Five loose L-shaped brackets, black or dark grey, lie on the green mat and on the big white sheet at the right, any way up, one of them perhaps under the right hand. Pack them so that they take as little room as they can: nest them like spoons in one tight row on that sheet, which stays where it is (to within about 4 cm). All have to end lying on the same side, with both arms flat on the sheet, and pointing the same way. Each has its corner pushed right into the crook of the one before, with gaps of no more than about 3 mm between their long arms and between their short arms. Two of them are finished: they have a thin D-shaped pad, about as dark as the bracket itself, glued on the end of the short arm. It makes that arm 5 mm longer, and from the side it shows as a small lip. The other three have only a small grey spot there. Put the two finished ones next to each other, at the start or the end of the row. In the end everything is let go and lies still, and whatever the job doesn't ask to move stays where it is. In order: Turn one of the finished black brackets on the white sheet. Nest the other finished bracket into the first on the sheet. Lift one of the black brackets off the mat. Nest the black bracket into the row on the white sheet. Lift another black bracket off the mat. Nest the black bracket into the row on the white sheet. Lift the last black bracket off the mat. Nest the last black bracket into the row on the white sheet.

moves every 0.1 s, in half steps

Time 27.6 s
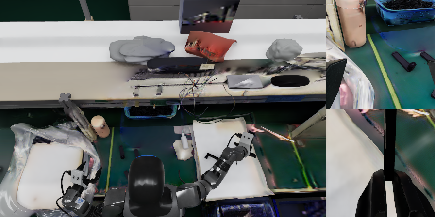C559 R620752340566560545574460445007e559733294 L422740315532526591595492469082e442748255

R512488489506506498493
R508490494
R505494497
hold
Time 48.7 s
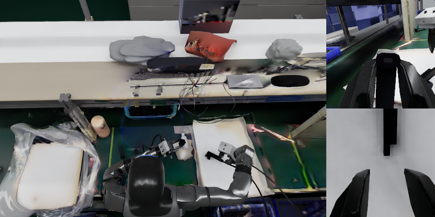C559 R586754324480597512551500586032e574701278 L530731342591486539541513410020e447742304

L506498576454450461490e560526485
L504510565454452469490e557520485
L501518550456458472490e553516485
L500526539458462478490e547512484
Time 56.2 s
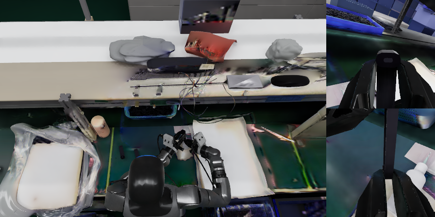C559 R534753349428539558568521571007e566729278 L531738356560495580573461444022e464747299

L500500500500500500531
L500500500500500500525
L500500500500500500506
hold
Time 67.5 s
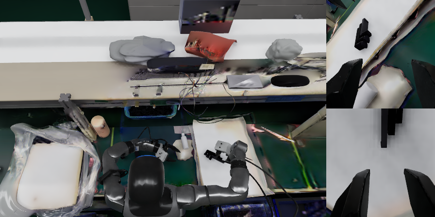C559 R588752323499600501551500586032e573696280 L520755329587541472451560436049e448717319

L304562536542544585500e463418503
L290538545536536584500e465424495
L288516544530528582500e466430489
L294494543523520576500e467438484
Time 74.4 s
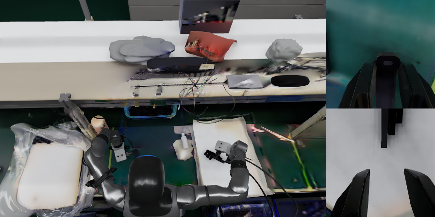C559 R588752323499600501551500586032e573696280 L450770335508596475405500470020e434702315

L499418498
L501412494
L503442493
L504476492
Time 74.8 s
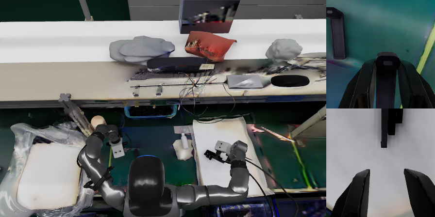C559 R588752323499600501551500586032e573696280 L450758335508596475405500470020e432694312

L501498494
hold
hold
hold
hold
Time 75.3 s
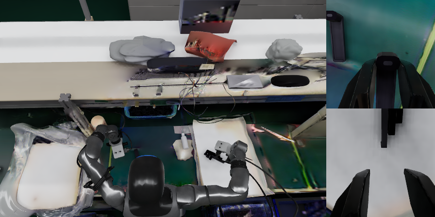C559 R588752323499600501551500586032e573696280 L450758334508596474405499470020e432694312

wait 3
L507500503501500497490e501500502
L527500508502498489490e506504505
L562502516505496479490e512508511
L598502522506494467490e519514516
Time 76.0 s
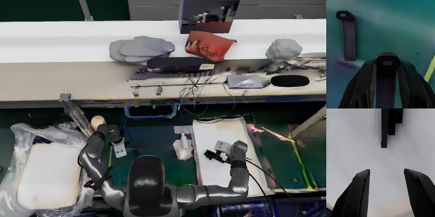C559 R588752323499600501551500586032e573696280 L455758336514596476405506469020e434695313

L632498526505492455490e525520522
L663488526505490441490e531524524
L686474527504486432490e537528526
L703456523500480422490e541532525
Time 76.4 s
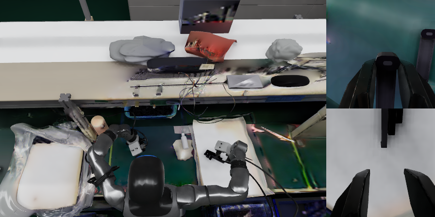C559 R588752323499600501551500586032e573696280 L484756339547586479414538464020e439699317

L714434518494474414490e546536524
L713412516487468407490e548540520
L705392512479464403490e553546517
L690374512471458401490e555550513
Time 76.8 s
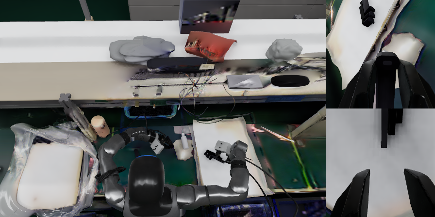C559 R588752323499600501551500586032e573696280 L520744340587547485452570446020e449707321

L661362525460450404490e555550506
L635362531451448408490e559552501
L603370543443444413490e558552496
L575386553436442421490e558550489
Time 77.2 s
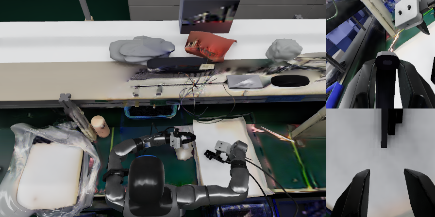C559 R588752323499600501551500586032e573696280 L544724345599496509510559420020e459716321

L550410558428442431490e556546486
L528438561422444440490e552544481
L514468559420448451490e549540476
L505492550421452460490e546536475
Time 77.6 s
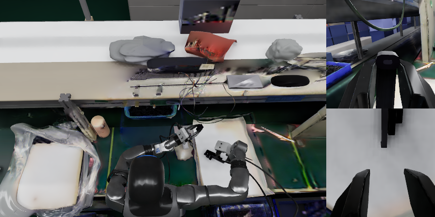C559 R588752323499600501551500586032e573696280 L550716354585478549551509415020e468724317

L500512539424458470490e542530473
L497528527426464478490e538528474
L499534513433472483490e533522475
L500530500443480488490e529518478
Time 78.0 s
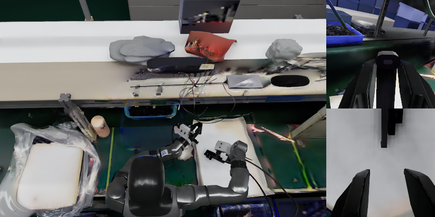C559 R588752323499600501551500586032e573696280 L550722359569496572568468434020e475728313

L501528494454486490490e521514481
L503520491467492494490e516510484
L503508491479496495490e512506489
L503500493491498497490e505504494
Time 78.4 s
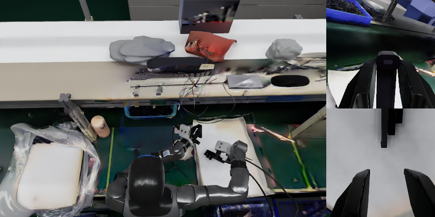C559 R588752323499600501551500586032e573696280 L550726358565509576571455446020e478730311

L503494493
L505492489
L506492491
L506492491
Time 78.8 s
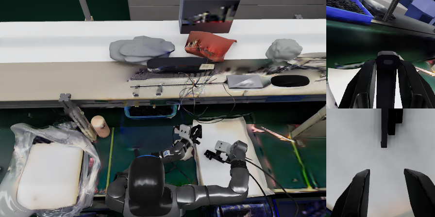C559 R588752323499600501551500586032e573696280 L550726358564510576570454446020e478730311

L503492493
L502494496
L501496497
hold
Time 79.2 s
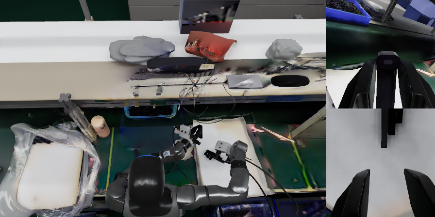C559 R588752323499600501551500586032e573696280 L550726357565509576570453446020e478730310

hold
R493498507503502505500e501504502
R474492525514512520500e503514501
R448480551529526538500e504526499
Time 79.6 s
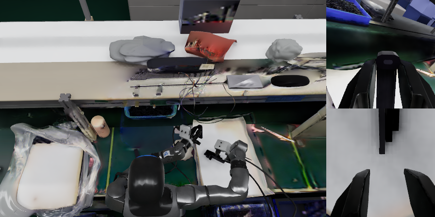C559 R585752326492600506554499584032e573698280 L550725357565509576570453446020e478730310

R425462571540538562500e504538499
R410438581547544579500e504544499
R408416578548544591500e502548499
R415402563544538596500e499546498
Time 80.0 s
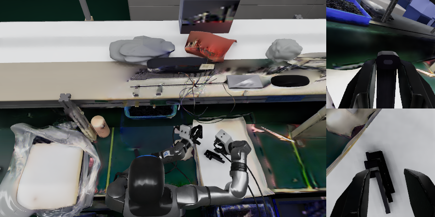C559 R571743338455581537573510568032e573706280 L550725357565509576570453446020e478730310

R429392549539528592500e497542502
R448404531531518576500e497534502
R467430515521510551500e497522502
R485460506511504526500e498508501
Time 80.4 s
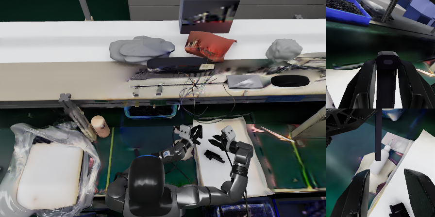C559 R563730343433550555573530562032e573712280 L550726357565509576570453446020e478730310

R491480501505500511500
R494490502
R493492500
R493492500
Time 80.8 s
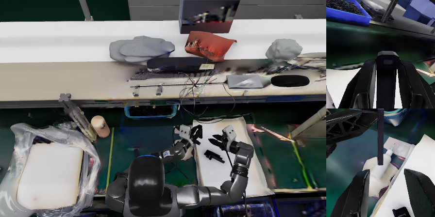C559 R563728343432548556572531561032e573712280 L550726357565509576570453446020e478730310

R494494499
R496496501
hold
hold
R483520504
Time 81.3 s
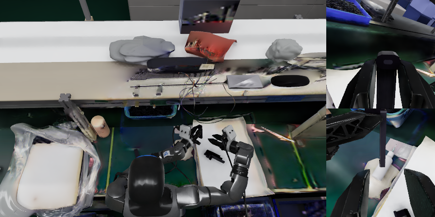C559 R562728344431547556572531562032e573713280 L550726357565509576570453446019e478730310

R474536508
R470544509
R474542508
R483526504
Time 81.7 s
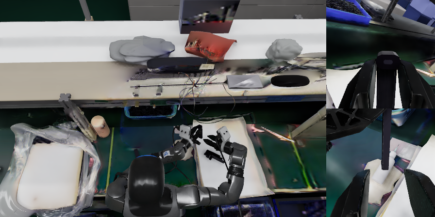C559 R558734345431546556572531562032e572717280 L550726357565509576570453446019e478730310

R486520505
R486518507
R484520509
R486516507
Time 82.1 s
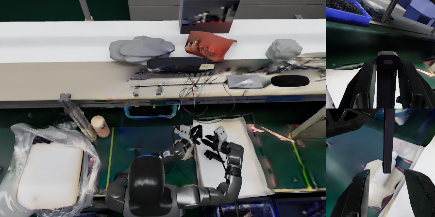C559 R555737346431546556572531562032e571719281 L550726357565509576570453446019e478730310

R489516505
R489516505
R488516508
R490512507
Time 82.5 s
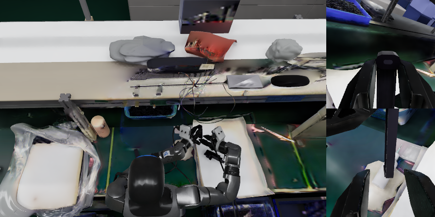C559 R553738347431546556571531563032e570721281 L550726357565509576570453446019e478730310

R495510503
R498508501
R500506500
R500506500
R500504500
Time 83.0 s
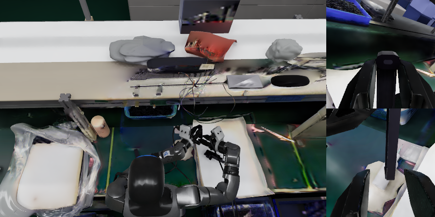C559 R553739347431546556571532563032e570721281 L550726357565509576570453446019e478730310

R500504500
hold
hold
hold
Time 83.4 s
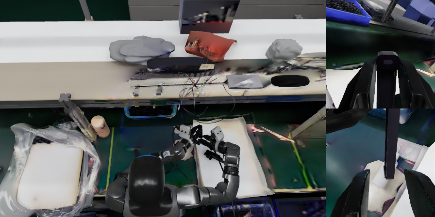C559 R553739347431547556572531562032e570721281 L550726357565509576570453446019e478730310

R500500500500500500468
R500500500500500500468
R500500500500500500482
R497500499499498503493
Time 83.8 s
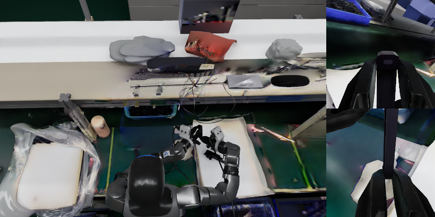C559 R553739348432547556572531562007e570721281 L550726357565509576570453446019e478730310

R498500501499500503493
R499500498500500500493
hold
hold
